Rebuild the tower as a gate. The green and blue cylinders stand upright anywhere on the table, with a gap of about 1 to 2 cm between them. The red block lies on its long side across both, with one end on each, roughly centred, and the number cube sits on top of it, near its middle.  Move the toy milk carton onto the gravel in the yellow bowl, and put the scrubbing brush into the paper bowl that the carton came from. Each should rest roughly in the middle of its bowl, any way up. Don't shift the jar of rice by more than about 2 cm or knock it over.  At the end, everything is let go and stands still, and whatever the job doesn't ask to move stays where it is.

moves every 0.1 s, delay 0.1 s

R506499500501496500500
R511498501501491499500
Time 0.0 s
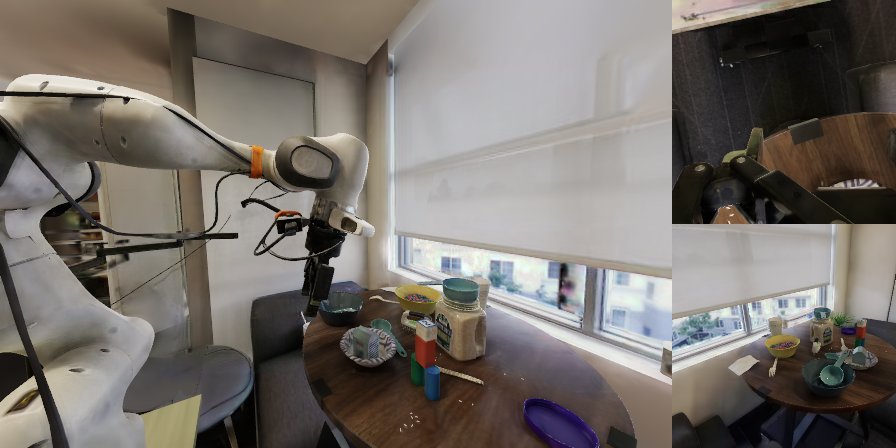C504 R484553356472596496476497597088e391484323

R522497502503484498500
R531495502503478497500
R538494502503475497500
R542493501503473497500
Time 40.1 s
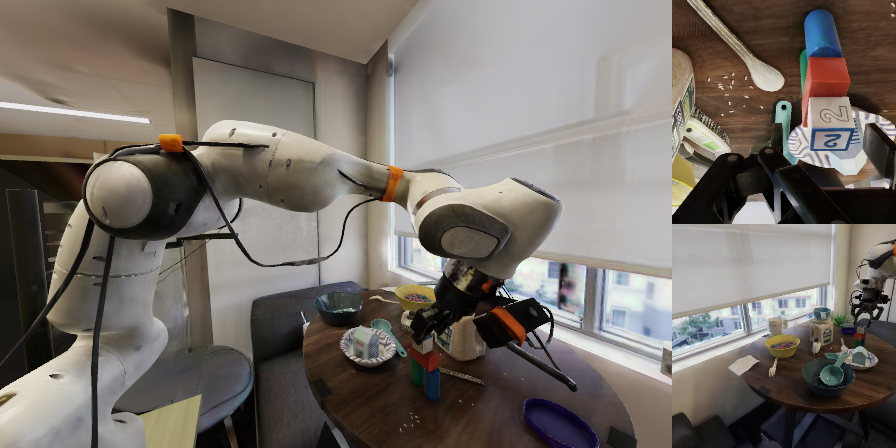C504 R550570361481587545410502457070e443495330

R471472507500523503506
R464481513500526502500
R459487517501528502500
R456492519501529501500
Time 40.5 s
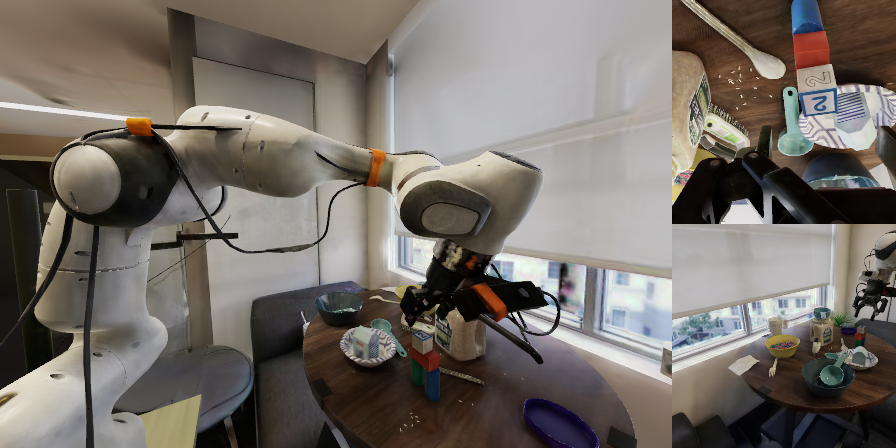C504 R546562362489588546403500477077e434490329

R455494520501529501500
R454497519501529501500
R455500518502529501500
R456504517502530501500
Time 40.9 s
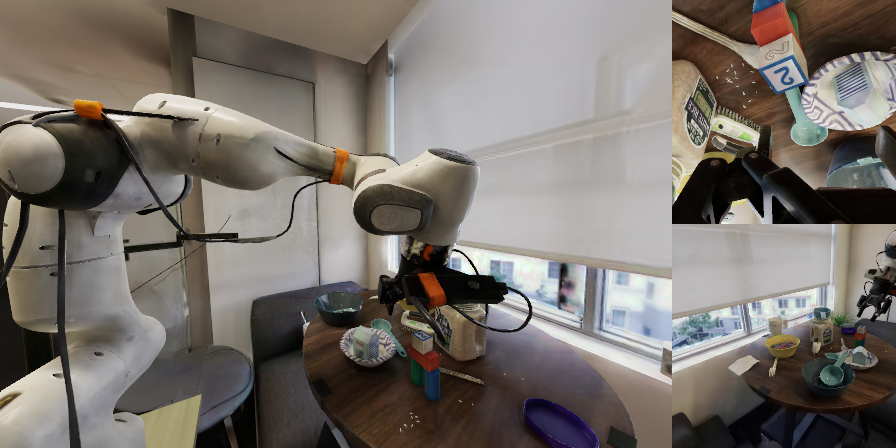C504 R538561368502589546400500504077e418485329

R457507516502530501500
R457511515501530501500
R458513514501529500500
R459516513501529500500
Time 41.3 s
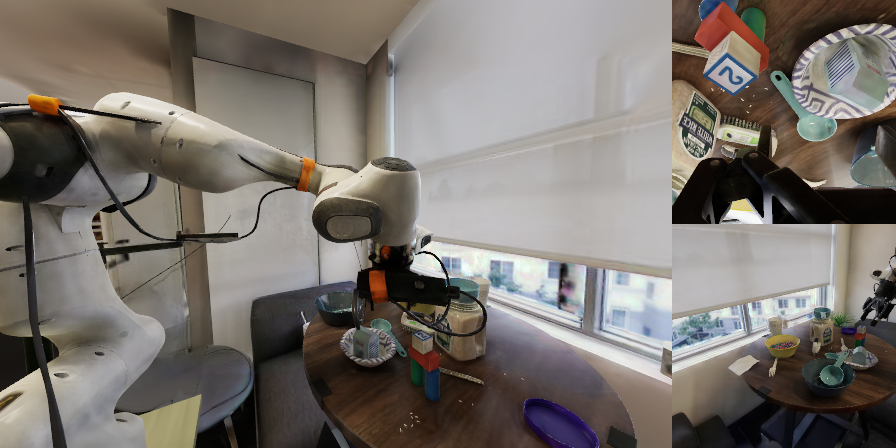C504 R530563373514589544405500530077e404484329

R460517512501529500500
R462517510501528500500
R465516508501525500500
R469513505500522500500
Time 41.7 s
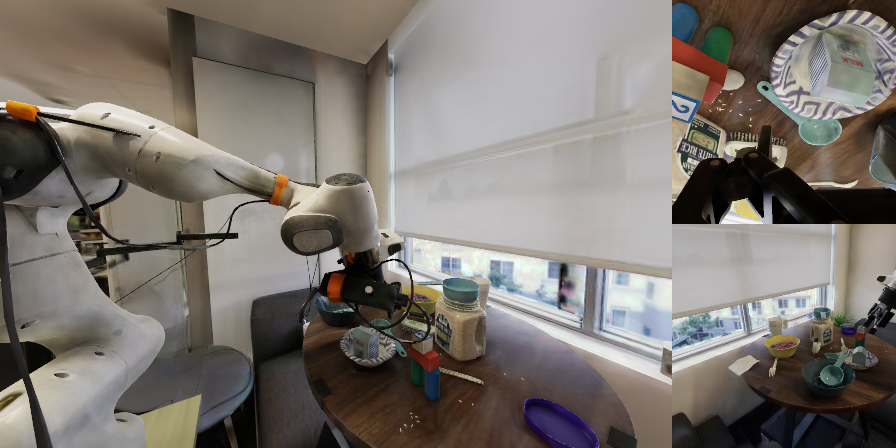C504 R522568378524589538415500553077e393484329

R476509500500516501500
R480507497500514500500
R484507494500513500500
R485507494500512500500
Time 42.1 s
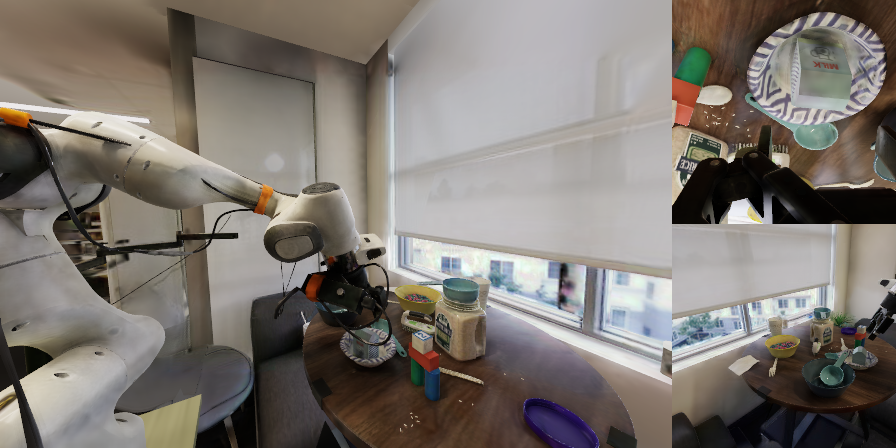C504 R518570381529589536423500563077e387485330

R485508495499512500500
R485508496499512500500
R485507496499512500500
R487506494499510500500
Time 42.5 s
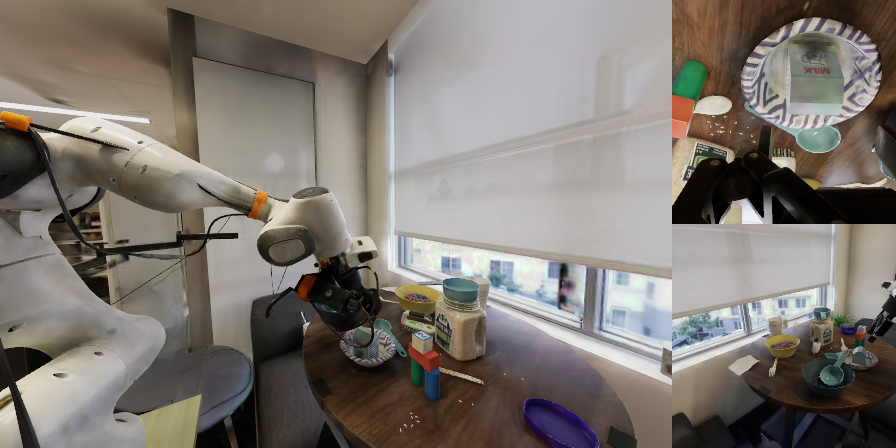C504 R516571382532589533428500570077e384485331

R489504492499507500500
R492503490499505500500
R493503490499504500500
R494503490499504500500
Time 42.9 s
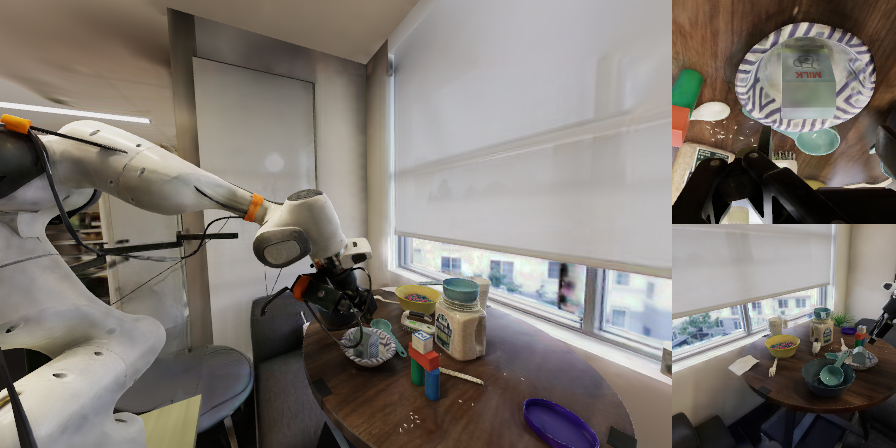C504 R514572383533589532430500572077e382486331

R494503491499504500500
R494502492499503500500
R495501495
R497500497
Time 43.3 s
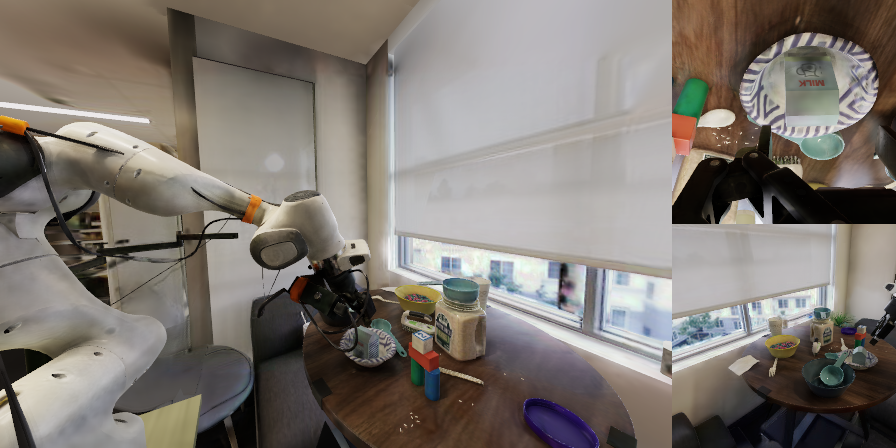C504 R513573380534589531433500574077e380486332

hold
hold
hold
hold
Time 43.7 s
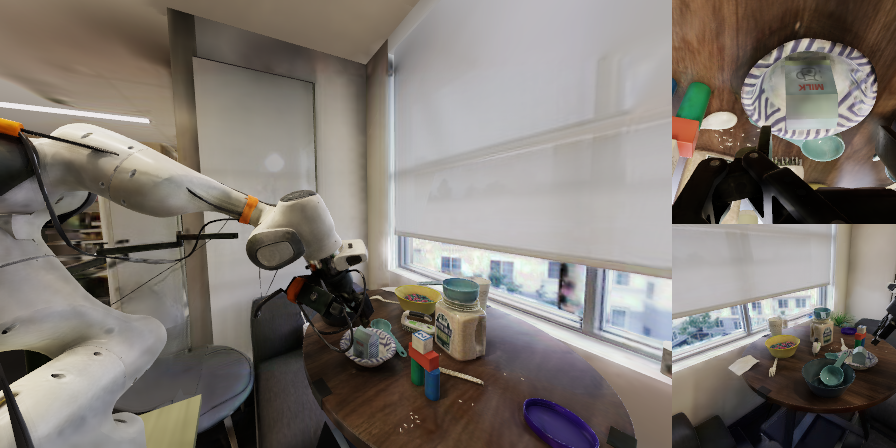C504 R512572380534589530433500574077e379487332

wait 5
R502500501
R502500501
R502500501
R502499501
R502498501
R501498501
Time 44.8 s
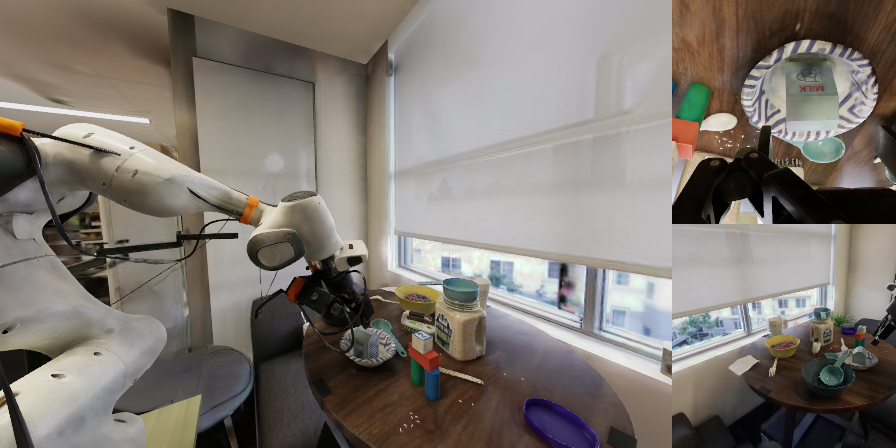C504 R513573380534589530433500574077e379487332

hold
hold
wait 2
R505514505
R510527509500499500500
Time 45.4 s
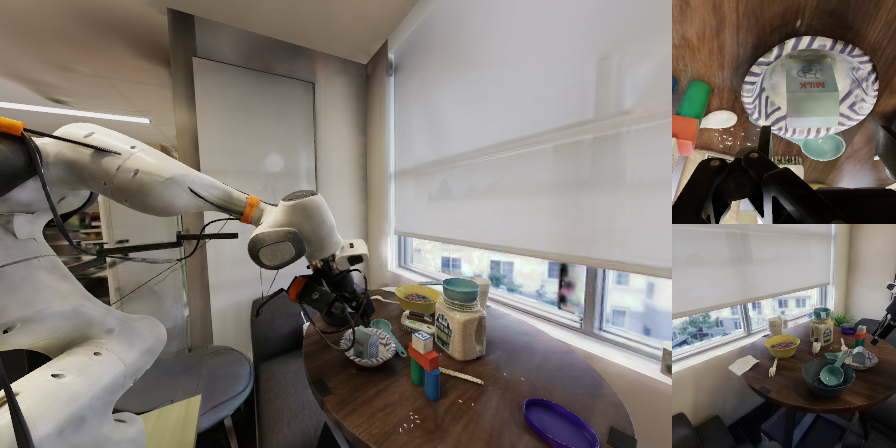C504 R513573380534589530433500574077e381486332

R514536513
R512532513
R510531514
R509525514501497499500
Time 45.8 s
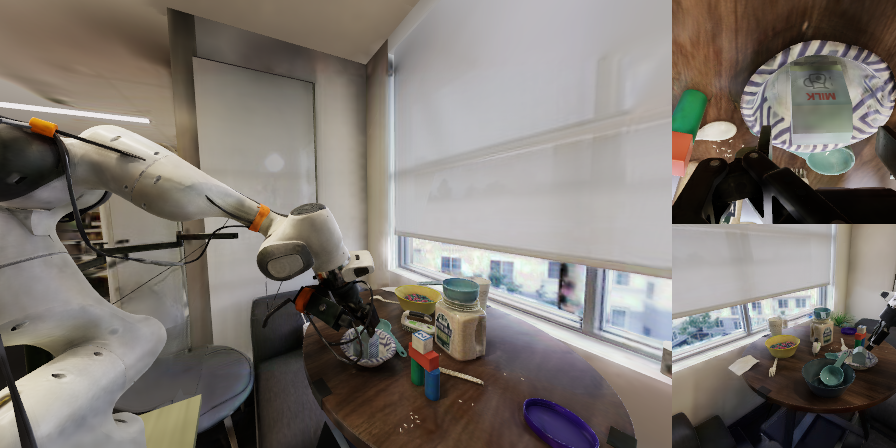C504 R517582382533590529433500575077e389485333

R508521514501497499500
R508518513501497499500
R507515513502498499500
R506512512502498499500
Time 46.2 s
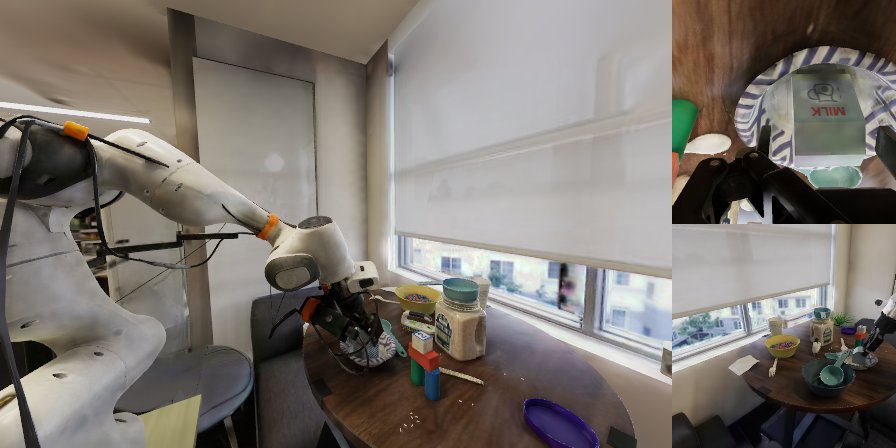C504 R519588384532590529432501574077e395484334

R505510511502498499500
R504509510502498499500
R504509510502498498500
R503509510502498498500
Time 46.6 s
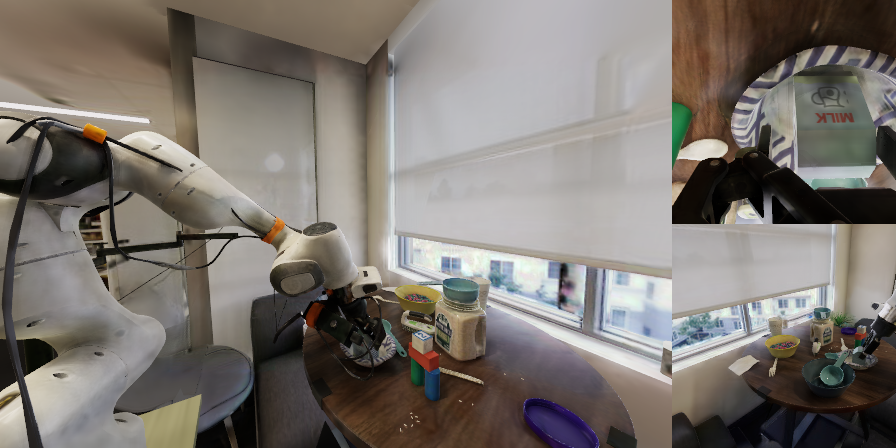C504 R520591385532590529432501573077e399484334

R502507510
R501504508
R500501507
R500500506
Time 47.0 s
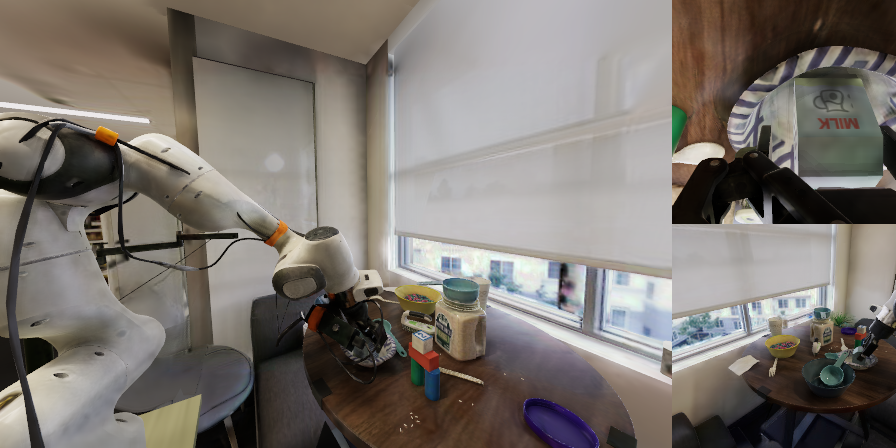C504 R521593386532590529431501573077e401484334

R499499506
R499499506
R499500505
R499501503
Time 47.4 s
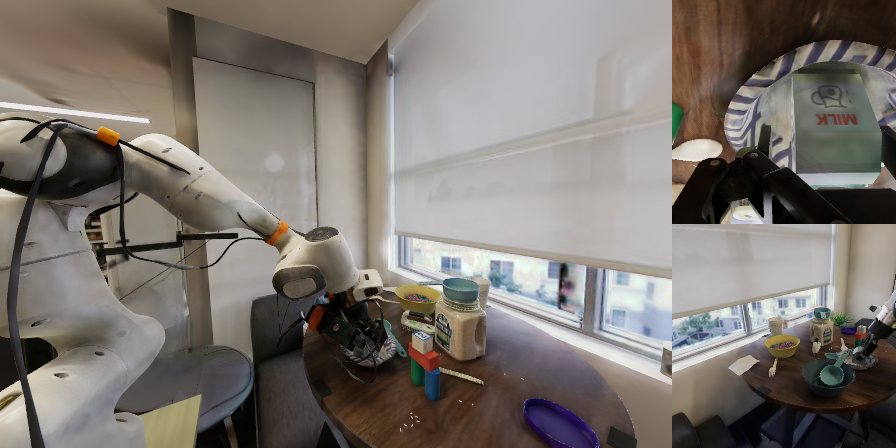C504 R521592387533589531431500572077e402484334

hold
hold
R499501499
R498500499
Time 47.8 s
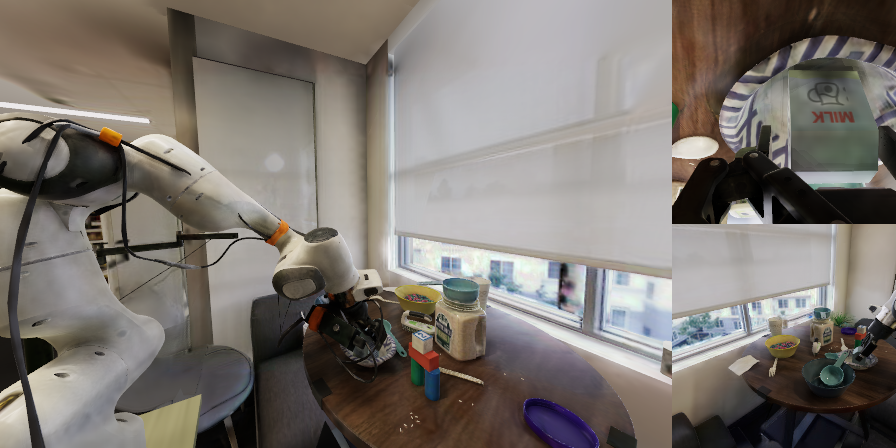C504 R521593388533589531431500572077e402484334

R498500499
R498500499
hold
hold
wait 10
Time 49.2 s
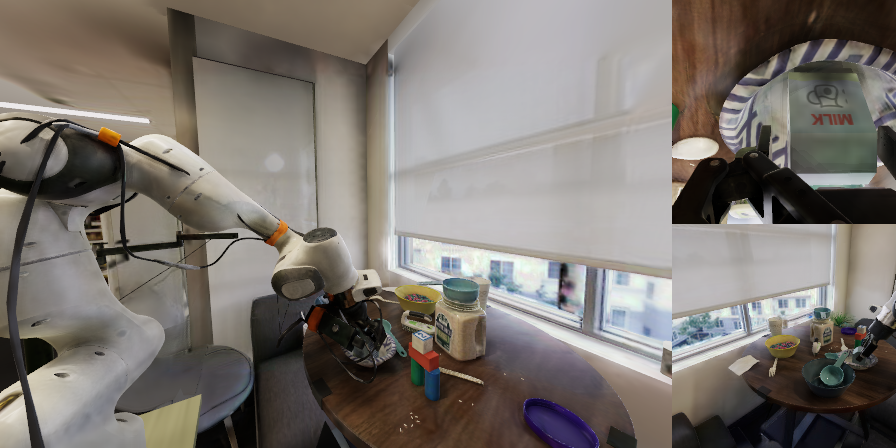C504 R521592388533589531431501572077e401484334

hold
hold
R500500500500501501460
R500500500500501501460
R500500500500501501460
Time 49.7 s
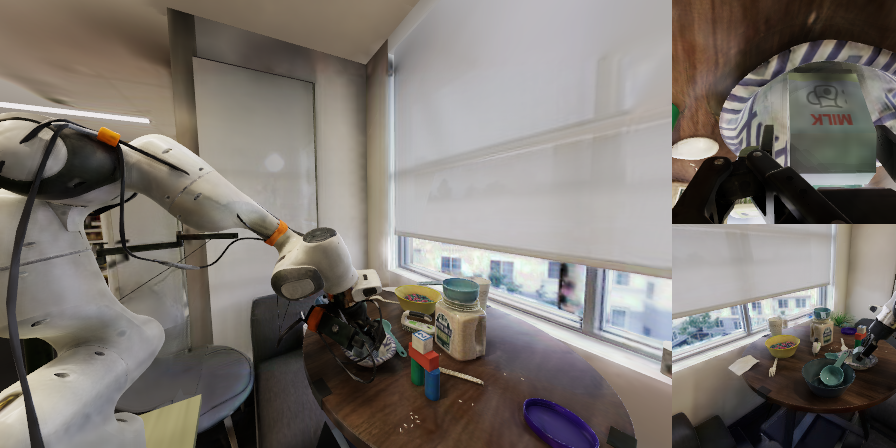C504 R521592388533589531431501572064e401484334

R500500500500500501460
R501500500500500501460
R501500500500500501460
R501500500500500501460
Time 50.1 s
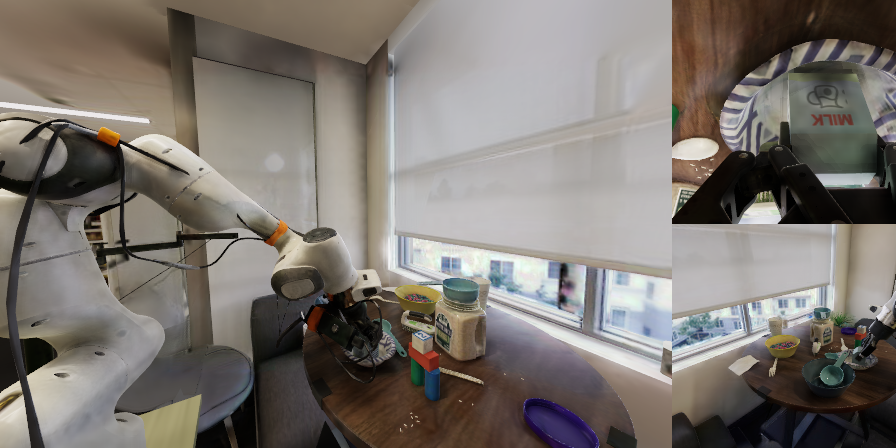C504 R521592388533589531431500572051e401484334

R501500500500500500460
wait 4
R500487500
R500474500500501500490
R501452500
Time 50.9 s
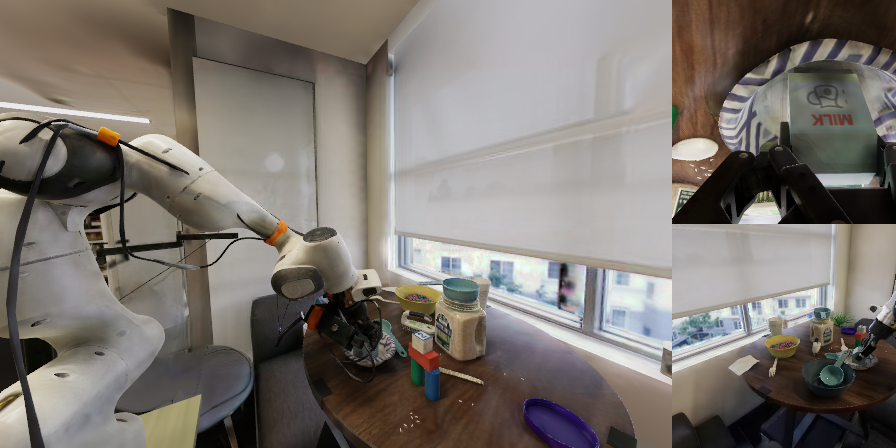C504 R521591388532589531431500572051e400484334

R502433499500503500490
R511428511500504499490
R519430522500504499490
R525451533499504499490
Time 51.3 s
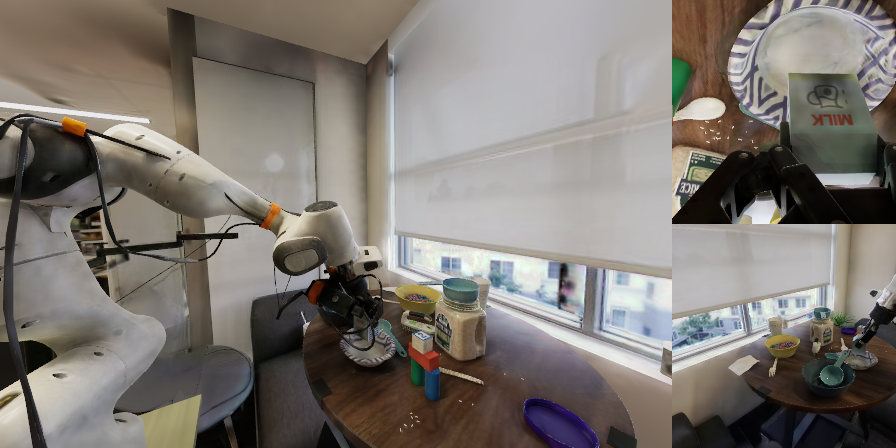C504 R522572390534589531433500574051e395484334

R530472539499503500490
R534488541
R530498532
R533501532501502501490
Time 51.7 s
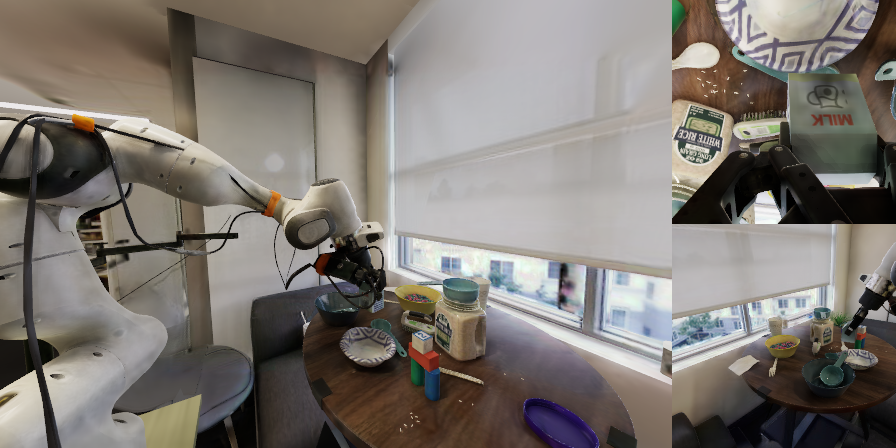C504 R528564401535589528435502576051e398484336

R536500534
R538497540
R532497534
R534498536502501500490
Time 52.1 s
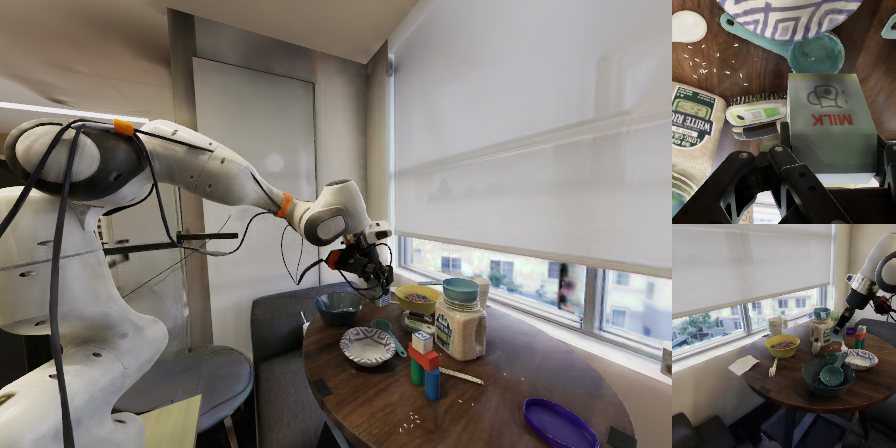C504 R535564409535590527436502577051e409484337

R536500536
R540500540502502500490
R533501534
R534503536
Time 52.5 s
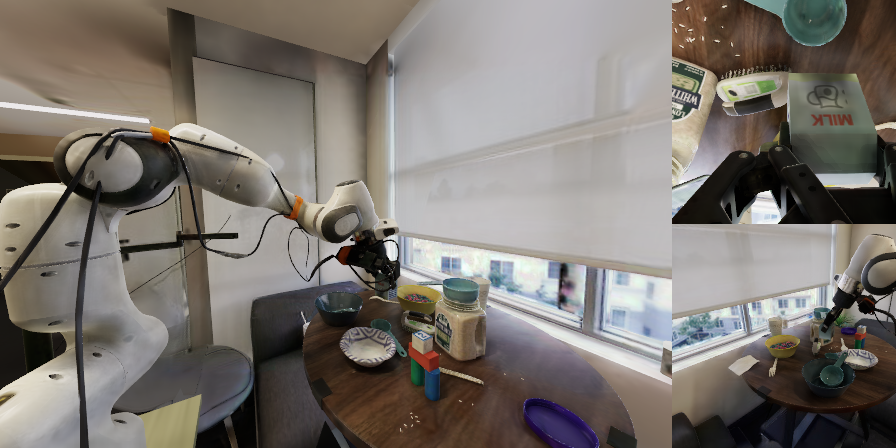C504 R544563417537589527438502579051e420486339

R535504538501501501490
R538505543501501501490
R531505537
R534508537502501502490
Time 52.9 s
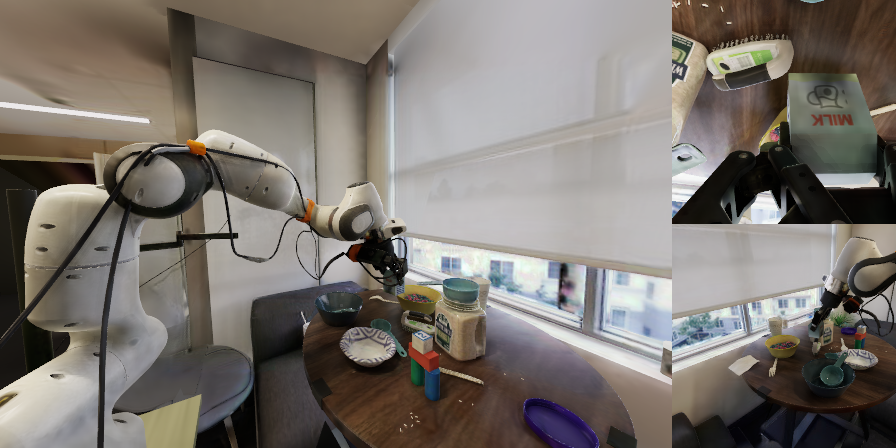C504 R551563426537589526439502579051e431490341

R537510536
R541511539501502501490
R534510533
R536513535
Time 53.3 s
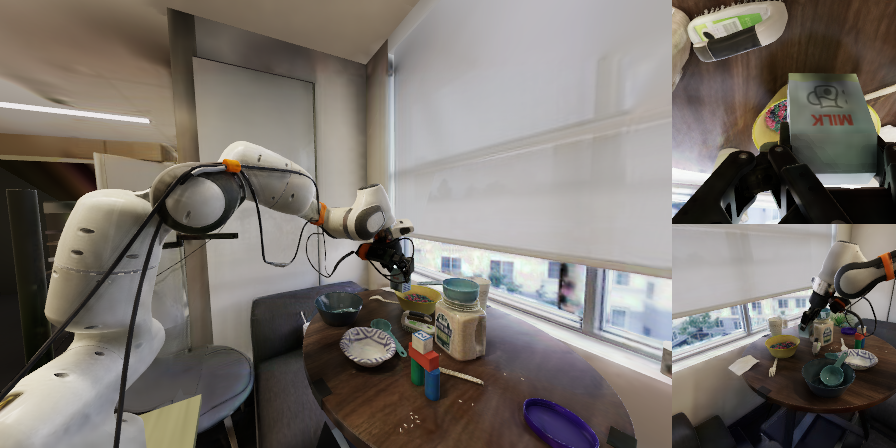C504 R560565433537589526441501581051e441495344

R537514536
R540514538501501500490
R534513534
R531515532
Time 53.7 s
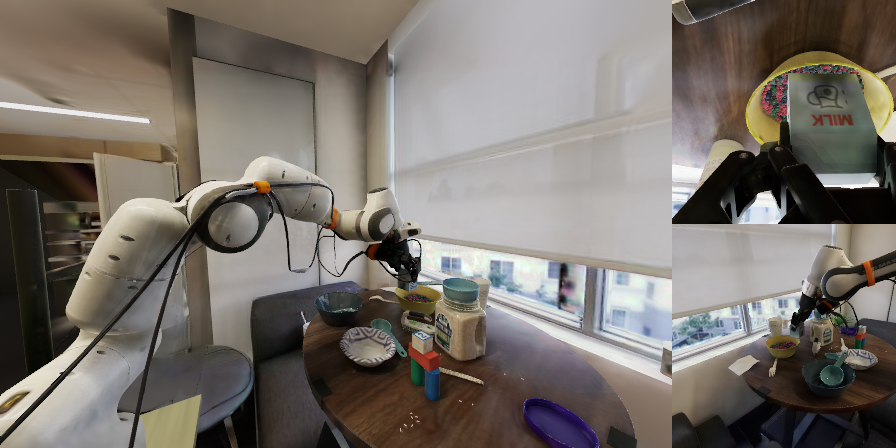C504 R569567440537589526442500582051e451503349

R527516528
R525515525500501500490
R522514523
R518513521
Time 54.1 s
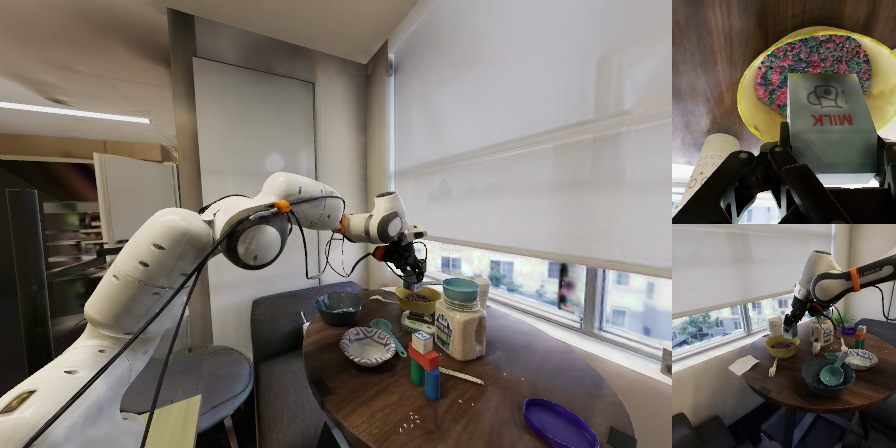C504 R575570445537589526443500582051e457510353

R515512519
R513511517
R512511516
R511511516
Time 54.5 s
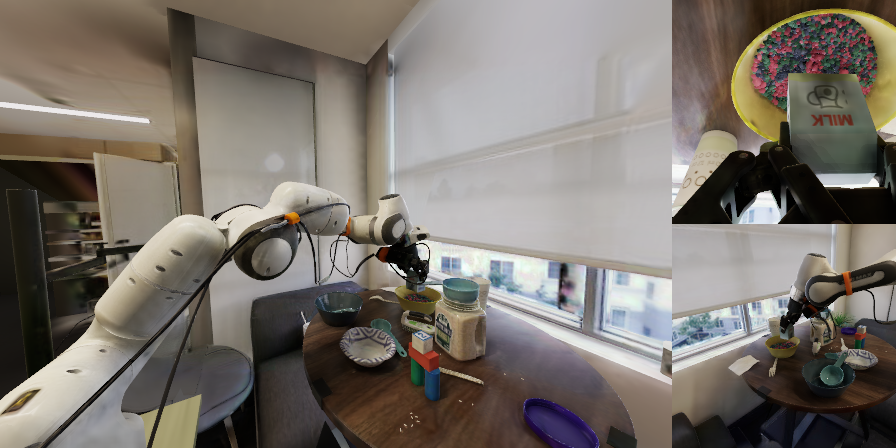C504 R578571448537589526444499583051e460514356

R511511516
R509510514
R506509512
R504508510
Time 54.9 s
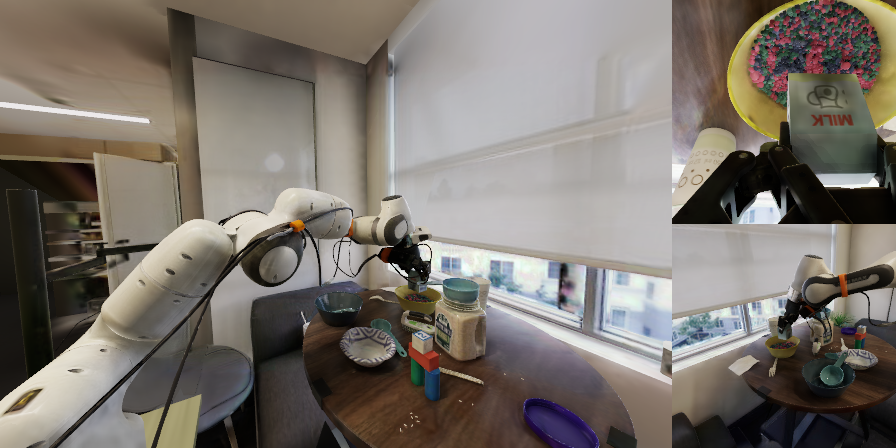C504 R580572450537589526444499583051e462517358

R503508509
R502508508
R502508508
R501508507
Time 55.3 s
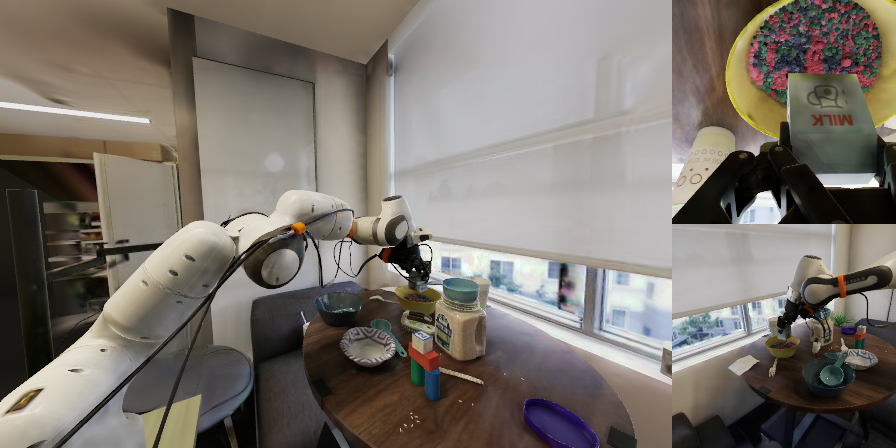C504 R580572450537589526444499583051e462519359

R501505505
R501502503
hold
R501498499
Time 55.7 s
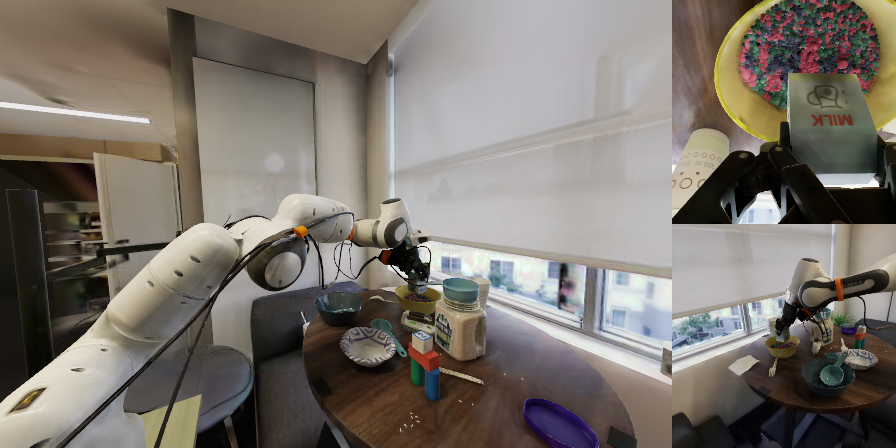C504 R581574452537589526443500582051e463520361

R500499498
hold
hold
hold
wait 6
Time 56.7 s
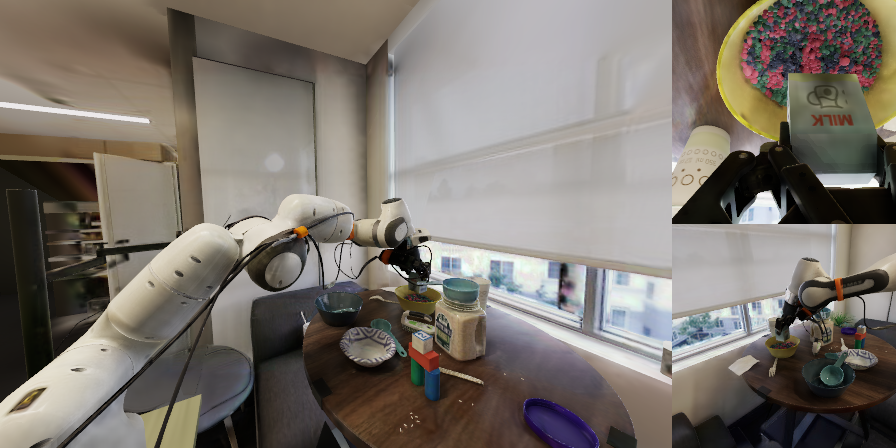C504 R581574452537589526443500582051e463520361

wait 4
R499498500
R499498500
R499506501
R500514502
R501521503
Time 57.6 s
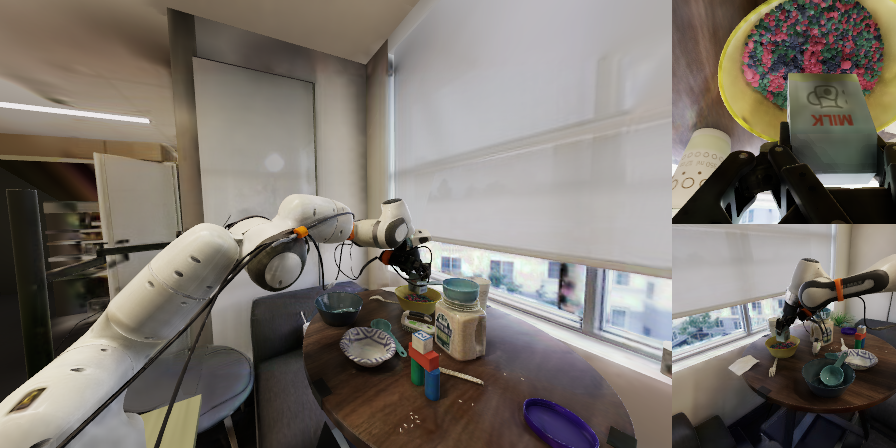C504 R580575452537590525443500582051e463520360

R503524505
R505524505
R506522505
R507519505
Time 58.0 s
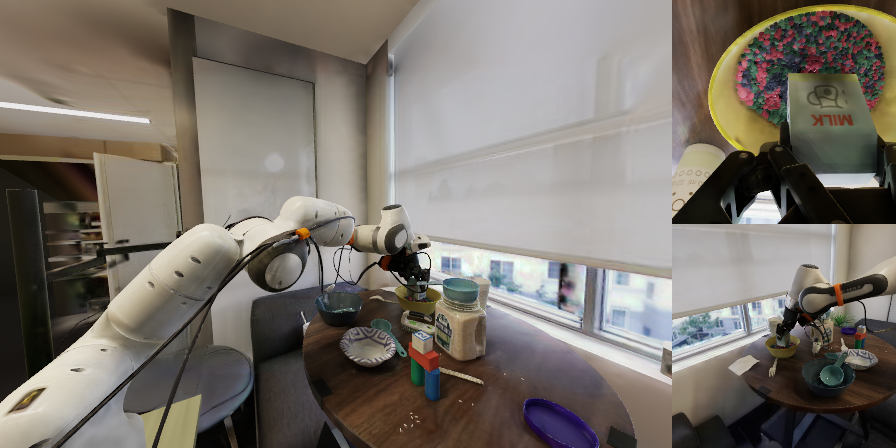C504 R579582452535590525442500582051e463521360

R508515505
R508510504
R508506504501502498490
R507503504501502498490
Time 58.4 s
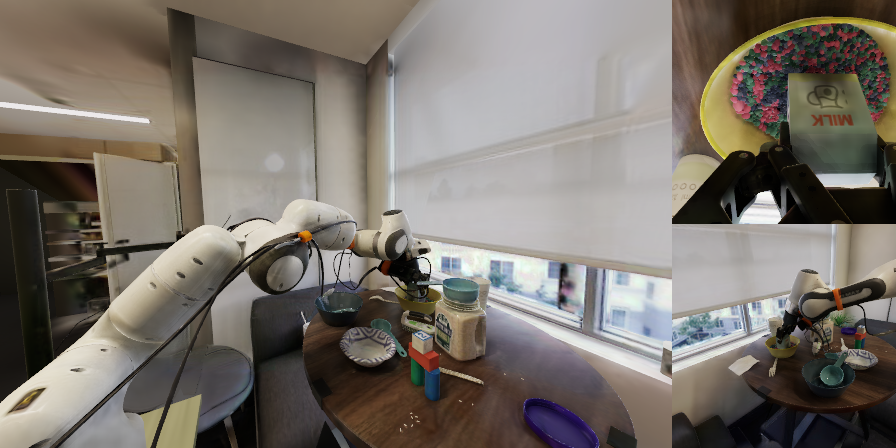C504 R580585452535590525442500582051e464522360

R507502504501502498490
R507502504501502498524
R507502504501502498524
R506503504501502498524
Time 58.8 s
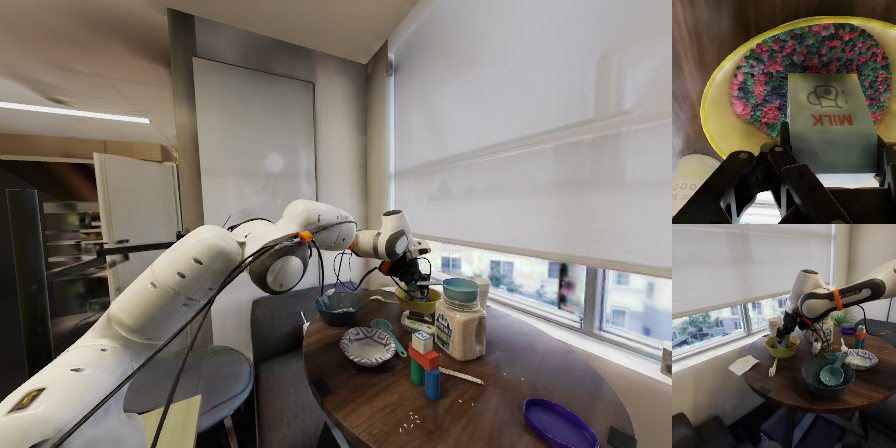C504 R580585452536590526442500582058e464522361

R505503503500502498516
R503503503500501499508
R502502503
R502500502
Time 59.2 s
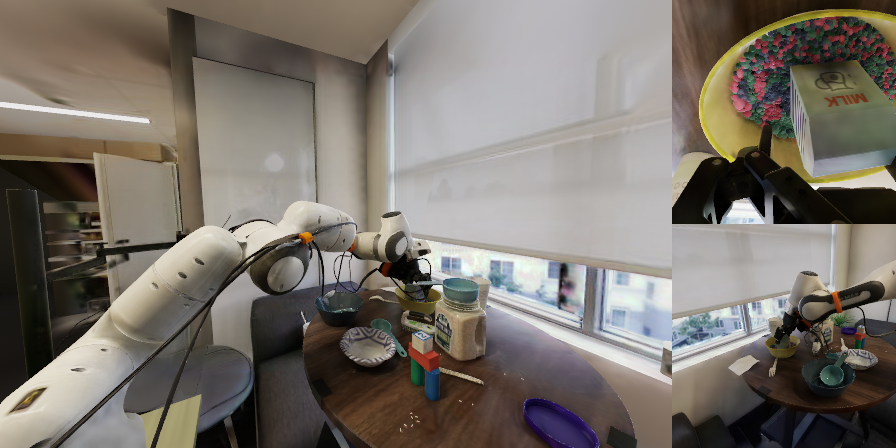C504 R581586453537589525443500582075e464523361

R502499500
R501499499
R500499499
hold
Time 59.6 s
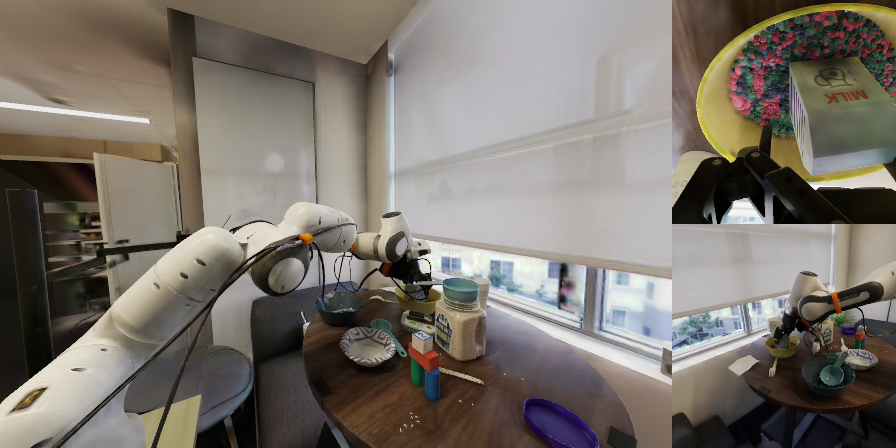C504 R582585453538589526444500583075e464523361

hold
R494489496
R490478493
R481460486500501501482
R472445479499502501482
R467449472499510501485
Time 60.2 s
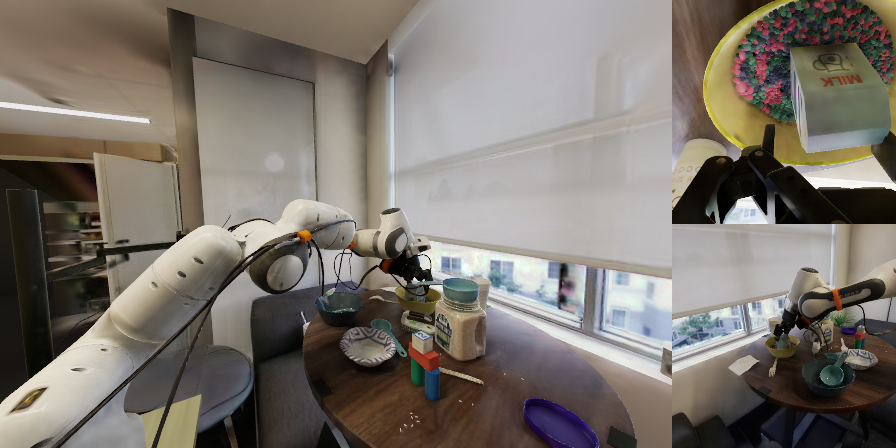C504 R582577453540588526444501583062e462519360

R464459468499517501494
R464474465499522501500
R467485463498525501500
R469490462497526500500
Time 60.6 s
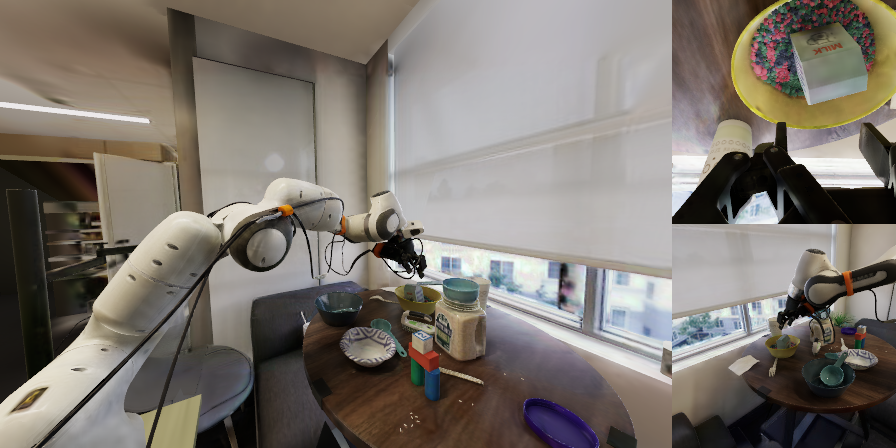C504 R576565447545587520460500592056e455510358

R470490462497527499500
R471492463498527499500
R471493463498528499500
R472499464499527499500
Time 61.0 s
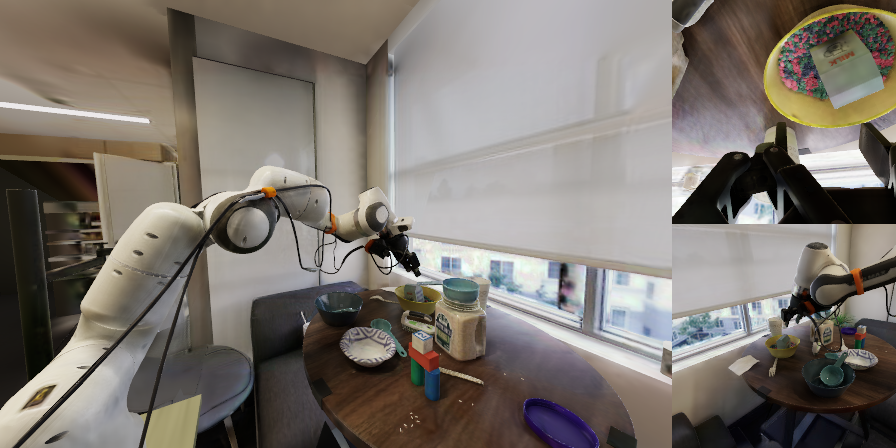C504 R572562440551586506486501599056e448504357

R472503465499527499500
R473510466499527499500
R473515466499527499500
R474519467499527498500
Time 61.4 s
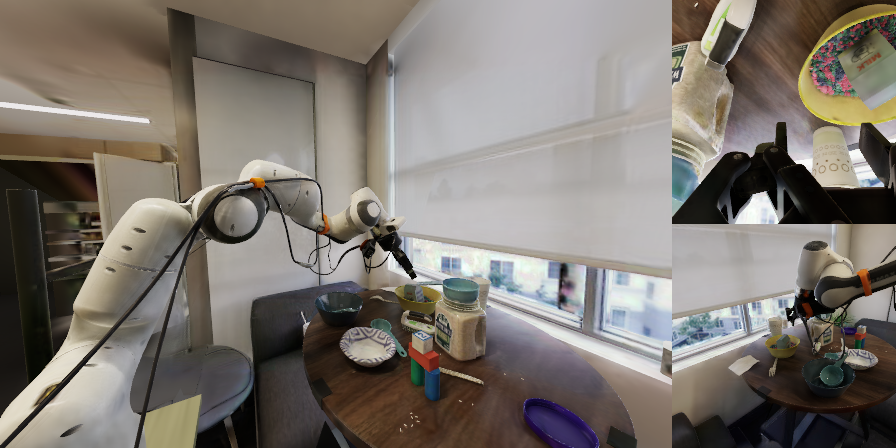C504 R567563432553585492514501599056e443501358

R474521468499527498500
R475520470499525499500
R476518472499522499500
R479514475499519499500
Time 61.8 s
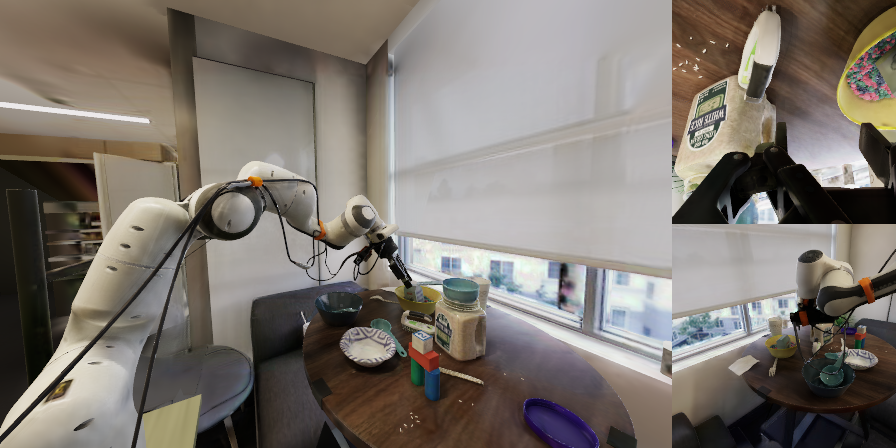C504 R563569426551583478539500592056e441500359

R483509481499513500500
R484508483499510500500
R485507485499509501500
R485509485498509501500
